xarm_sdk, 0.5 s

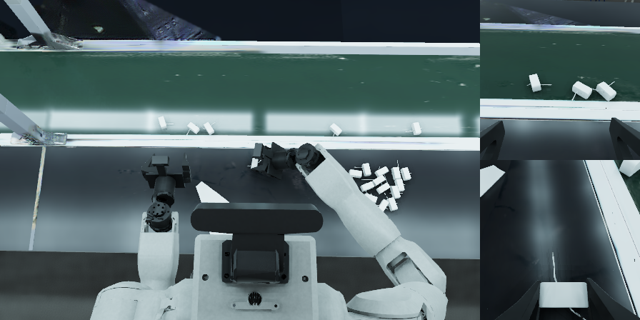R 465 -4 23, 10 75 -65, 99 -13 0, 38. L 443 254 129, 93 2 -36, 3 -100 2, 90. Camera 43 16 1327, 31 2 -95, 3 -100 -1
right.set_servo_cartesian([465.2, -3.7, 23.2, 179.9, -49.5, 82.5])
right.set_gripper_position(360)
left.set_servo_cartesian([443.3, 253.5, 129.0, 177.0, -69.1, 4.6])
left.set_gripper_position(846)

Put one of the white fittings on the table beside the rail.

right.set_servo_cartesian([465.1, -3.8, 22.8, 179.8, -49.5, 82.5])
right.set_gripper_position(574)
left.set_servo_cartesian([443.4, 251.5, 128.0, 177.0, -69.1, 4.6])
left.set_gripper_position(845)
